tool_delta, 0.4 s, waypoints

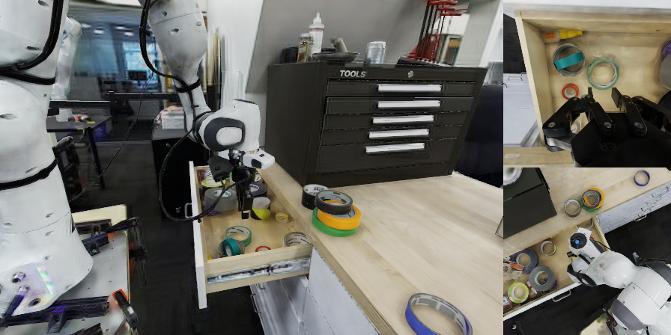R -19 414 677, -1 100 1, -27 -1 96, 38. Camera 380, 1 36 93, 100 -2 0

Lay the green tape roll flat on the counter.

R504547539501499501501
